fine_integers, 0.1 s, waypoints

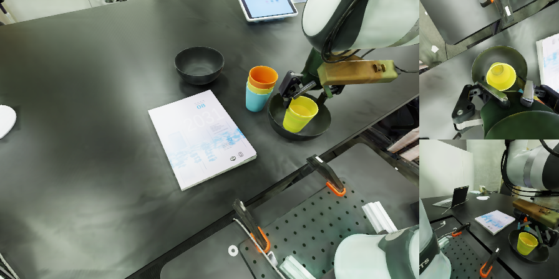R 359 -150 81, -1 1 -100, 39 92 0, 89. Camera 132 261 473, 50 -29 -82, -47 -88 2
35917,-14988,8129,-6162,-30685,-97,8900

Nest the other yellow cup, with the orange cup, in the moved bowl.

37172,-14530,15018,-6179,-30770,-67,8900
